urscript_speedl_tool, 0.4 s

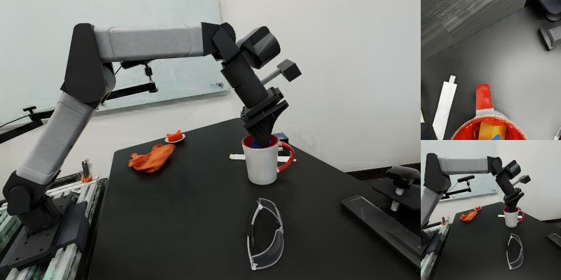R 94 223 454, 48 87 -7, -16 1 -99, 38. Camera 335, -6 41 91, 99 16 0

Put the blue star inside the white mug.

speedl(in_tool([-0.002, 0.002, 0.000, 0.00, -0.01, 0.00]), a=5)
rq_move(255)
